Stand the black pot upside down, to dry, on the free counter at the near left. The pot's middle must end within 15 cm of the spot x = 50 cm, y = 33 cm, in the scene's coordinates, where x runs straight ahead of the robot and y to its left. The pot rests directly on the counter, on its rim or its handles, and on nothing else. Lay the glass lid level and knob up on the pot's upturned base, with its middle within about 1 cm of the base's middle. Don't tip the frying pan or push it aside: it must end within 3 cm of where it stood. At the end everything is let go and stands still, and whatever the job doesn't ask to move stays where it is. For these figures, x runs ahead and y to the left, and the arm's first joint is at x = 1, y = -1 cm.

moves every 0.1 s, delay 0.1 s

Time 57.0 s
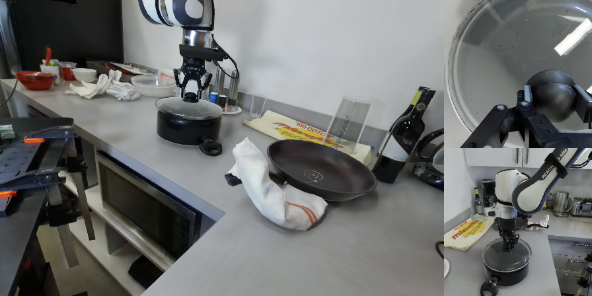C526 R481552452499600500403499474048e423418375

R501499502
hold
hold
hold
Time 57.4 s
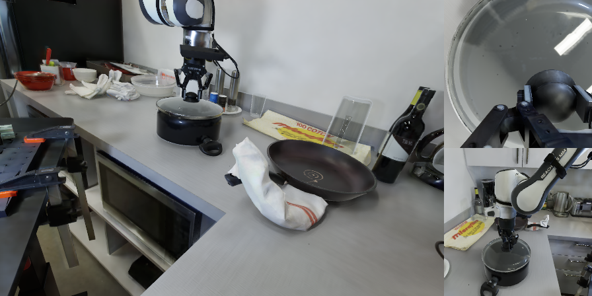C526 R481552453499600500403500474048e423418375

hold
hold
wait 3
R500499499500501500540
R500499499500501500540
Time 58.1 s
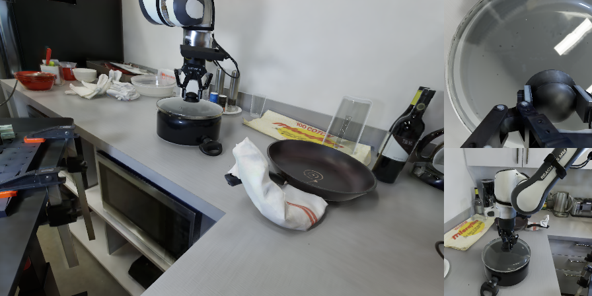C526 R481552453500600500404500474048e423418375

R500499499500501500540
R498500498499501500532
R496496496499500501523
R496491496499500501514
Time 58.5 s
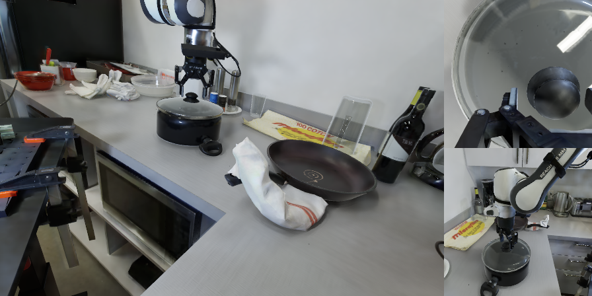C526 R482551453500600500404500474079e423418375

R497474497500500500505
R497457498
R496443498
R494436498
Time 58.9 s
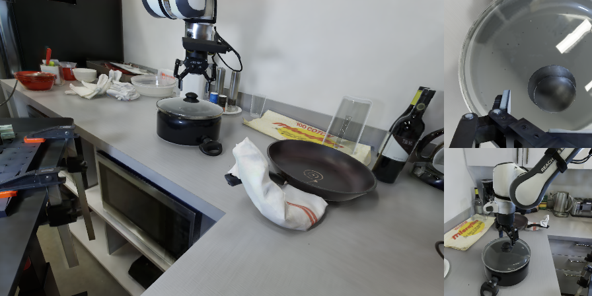C526 R483545453501600499404501474088e421416374

R492445498
R491457498501500503500
R491477498502500503500
R492492499502500504500
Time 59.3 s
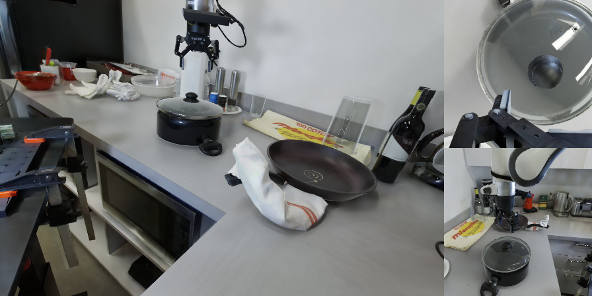C526 R483528453503600498403502474088e415410370

R493501500502500504500
R493504500502499504500
R493504500502499504500
R494504501502499503500
